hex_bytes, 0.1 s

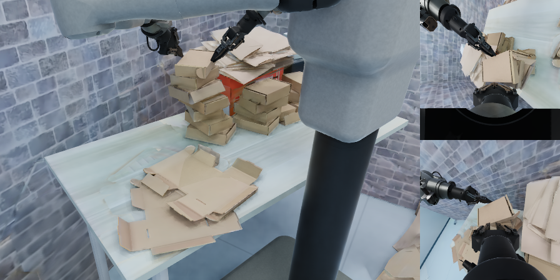R 15 329 1092, -68 72 -12, 31 44 84, 23. L -92 332 1126, 36 67 65, -23 74 -63, 0. Camera 606, 0 50 87, 100 0 0

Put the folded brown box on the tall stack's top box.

7F4806813800800800BB4800810812800800800FFF
